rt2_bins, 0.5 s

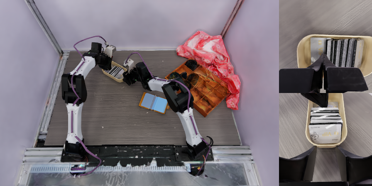R 484 70 42, 52 75 -40, 82 -57 -1, 50. L 564 183 38, 48 -40 -78, -56 -82 8, 0. Camera -158 -29 966, 49 1 -87, -1 -100 -2

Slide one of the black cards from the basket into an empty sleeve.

0 128 128 128 128 128 128 112 125 125 128 128 128 128 255
